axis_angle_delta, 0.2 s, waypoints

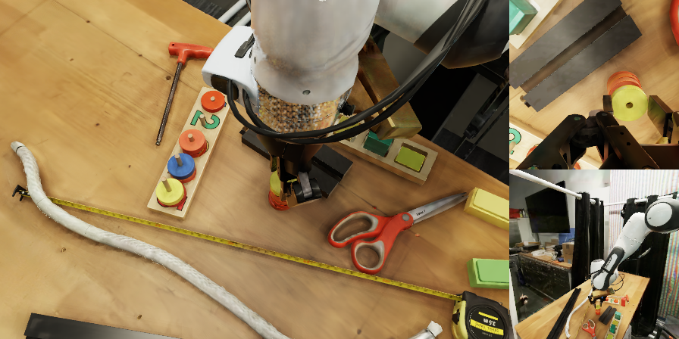R 576 32 64, 0 0 -100, 45 89 0, 35. Camera 766 185 555, -31 -34 -89, -74 68 0

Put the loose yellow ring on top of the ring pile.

position: -0.2 0.0 -0.4; rotation: -0.91 -0.14 -0.40 0.1; gripper: 0.0
